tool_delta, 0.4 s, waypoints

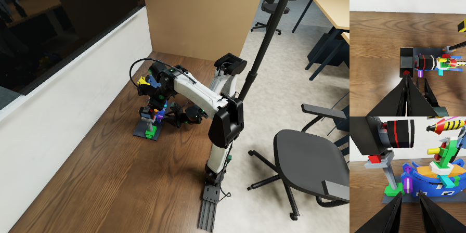R -47 674 523, -93 26 25, 27 4 96, 33. L -106 539 479, -49 86 12, 26 1 97, 0. Camera 782, 0 79 62, 100 0 0

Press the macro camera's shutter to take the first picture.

R501499487500501500501 L500500500500500500500
